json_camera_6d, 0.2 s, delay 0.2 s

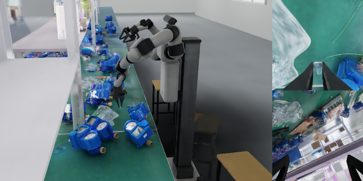R -97 -367 2129, -78 62 13, -25 -10 -96, 89. L -102 97 1870, 12 96 27, 98 -16 15, 14. Camera 814, 0 -94 -34
{"right": {"position": [-0.097, -0.367, 2.129], "rotation": [0.581, 0.781, -0.230, -0.246, -0.101, -0.964], "gripper": 0.089}, "left": {"position": [-0.102, 0.097, 1.870], "rotation": [-0.186, -0.243, 0.952, 0.976, -0.161, 0.149], "gripper": 0.014}}

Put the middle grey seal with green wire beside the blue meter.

{"right": {"position": [-0.097, -0.367, 2.129], "rotation": [0.581, 0.781, -0.230, -0.246, -0.101, -0.964], "gripper": 0.089}, "left": {"position": [-0.107, 0.123, 1.814], "rotation": [-0.479, -0.134, 0.867, 0.859, -0.273, 0.433], "gripper": 0.000}}
